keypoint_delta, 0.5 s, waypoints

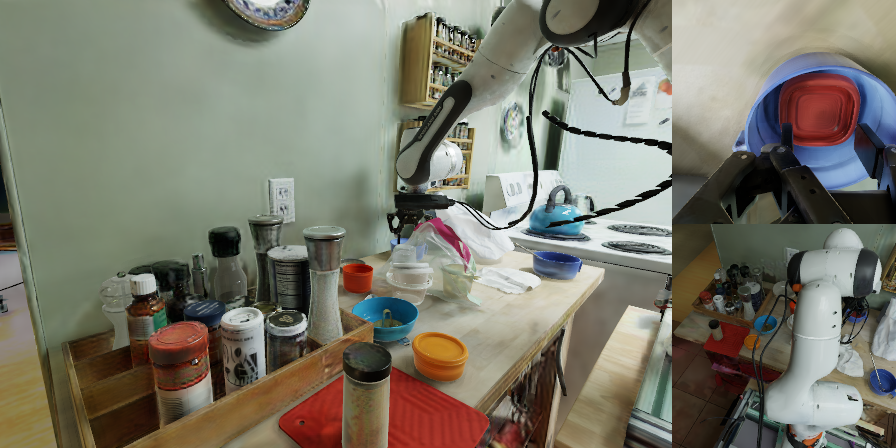R 225 251 985, 0 98 19, -100 -1 7, 49. Camera 303, 0 19 98, 100 -1 0

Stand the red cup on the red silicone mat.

R497424447489497516502503473
